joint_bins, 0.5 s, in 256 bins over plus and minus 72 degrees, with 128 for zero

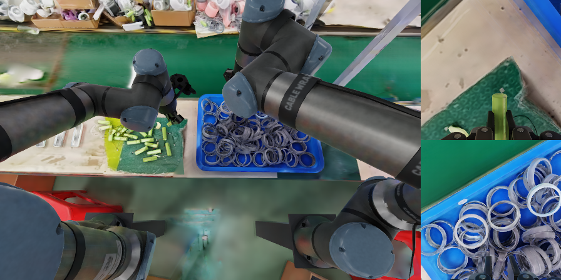R joints -46 -96 -108 -66 90 74, 454 -98 176, 0 0 -100, -50 -87 0, 19. L joints -98 -98 -126 -46 90 32, 417 151 60, 0 0 -100, -65 -76 0, 14. Camera 69 3 747, 36 0 -93, 1 -100 0

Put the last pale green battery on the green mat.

128 128 128 128 128 128 57 128 122 125 137 128 128 0
